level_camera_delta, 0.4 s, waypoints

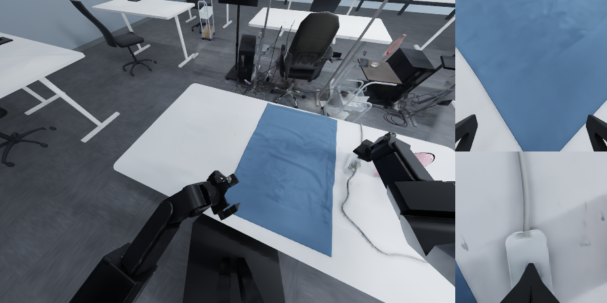R 634 549 293, 29 92 25, 65 0 -76, 0. L 6 481 113, 61 73 31, 45 0 -89, 100. Base. Camera 590, -1 86 51, 100 1 0

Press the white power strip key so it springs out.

R503502502501500500501 L500500500500500500501 B500500500
